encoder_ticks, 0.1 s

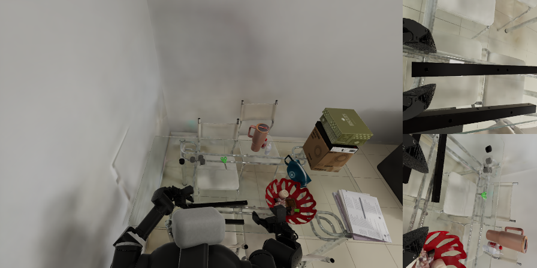R joints 18 -7 -28 -153 19 71 61, 379 -341 222, 79 21 -58, 26 -96 0, 92. L joints -25 21 -33 -88 -23 34 -70, 466 55 16, 8 -57 -82, -99 -14 0, 57. Camera -119 -22 1303, 70 3 -71, 6 -100 1
2248,1964,1725,306,2261,2853,2741,92,1766,2291,1671,1049,1788,2437,1255,57

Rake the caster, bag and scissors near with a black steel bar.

2248,1964,1725,306,2261,2853,2741,92,1768,2289,1670,1050,1789,2437,1257,56
